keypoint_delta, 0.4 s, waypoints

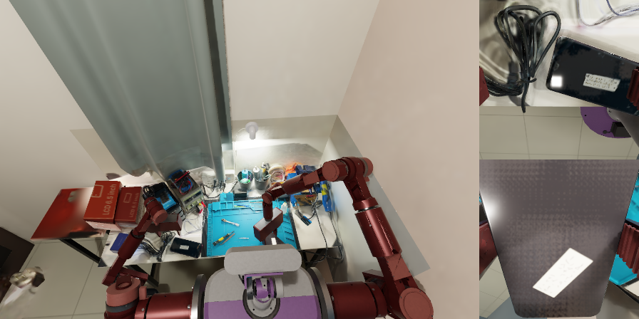R 122 1099 449, 9 98 -20, 75 7 66, 75. L -390 1050 460, -1 100 0, 100 1 7, 92. Camera 1159, -2 74 68, 100 3 0

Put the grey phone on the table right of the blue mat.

R583511479498493500486497453
